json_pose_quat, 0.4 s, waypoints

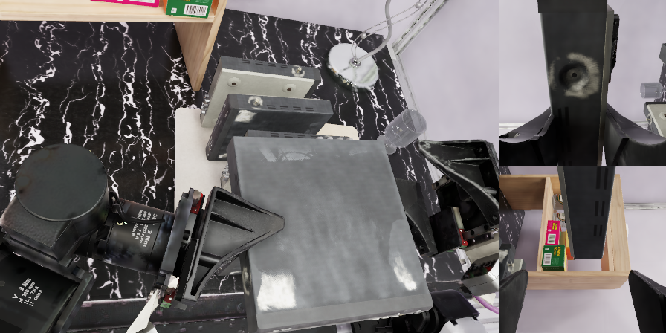R 178 -138 335, 14 99 0, 0 0 100, 87. L 108 59 339, -33 -94 0, 2 -1 -100, 33. Camera 5 202 697, 42 -33 -85, -14 -94 29
{"right": {"position": [0.178, -0.138, 0.335], "rotation": [0.049, 0.051, 0.705, 0.706], "gripper": 0.087}, "left": {"position": [0.108, 0.059, 0.339], "rotation": [0.111, -0.127, -0.695, 0.699], "gripper": 0.033}}

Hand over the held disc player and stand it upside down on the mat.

{"left": {"position": [0.113, 0.058, 0.332], "rotation": [0.116, -0.105, -0.702, 0.695], "gripper": 0.000}}
